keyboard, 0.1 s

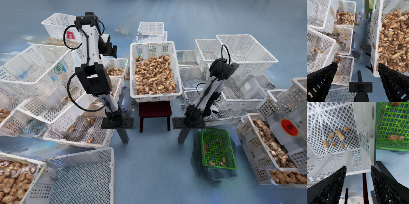R 394 840 552, -3 100 -4, -7 -5 -100, 57. L -270 419 680, 2 88 47, 100 -2 1, 94. Camera 1039, 1 78 62, 100 -1 0

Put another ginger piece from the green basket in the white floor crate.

R> d4 r1 s15 e1 l1
